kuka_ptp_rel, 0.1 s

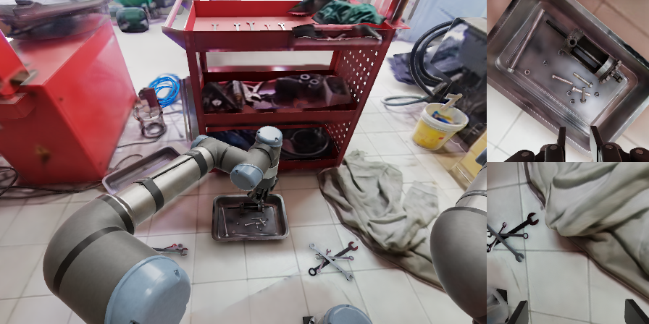R joints -143 -99 -87 -103 103 -56, 223 -717 271, 0 38 -93, 0 -93 -38, 88. L joints -122 -102 -94 -74 90 -72, 410 -109 205, -1 0 -100, 64 -77 -1, 26. Camera -106 -15 959, 69 -3 -73, -3 -100 1

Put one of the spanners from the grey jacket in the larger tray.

L: PTP_REL {A1 -0.02, A2 -0.03, A3 0.08, A4 -0.06, A5 0.01, A6 -0.10}
L: GRIP(25.4)
